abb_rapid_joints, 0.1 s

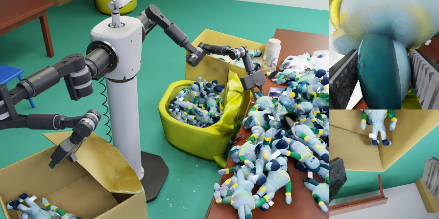R joints 9 -12 -3 -111 86 133 12, 78 -733 827, -58 -15 -80, -2 -98 20, 73. L joints -137 -84 132 -72 -30 74 9, 772 246 704, 46 -26 -85, -70 -70 -17, 43. Camera 824 -1538 1767, -28 78 -56, 94 34 0
T_ROB_R: MoveAbsJ [8.6,-11.8,-2.6,-110.9,86.0,132.8,12.1], vmax, fine, tool0;
T_ROB_R: g_MoveTo 72.5;
T_ROB_L: MoveAbsJ [-137.3,-83.7,131.7,-72.4,-29.7,74.0,9.3], vmax, fine, tool0;
T_ROB_L: g_MoveTo 43.3;

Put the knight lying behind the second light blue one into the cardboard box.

T_ROB_R: MoveAbsJ [6.2,-4.8,0.5,-108.6,83.2,128.6,11.2], vmax, fine, tool0;
T_ROB_R: g_MoveTo 72.6;
T_ROB_L: g_MoveTo 0.0;
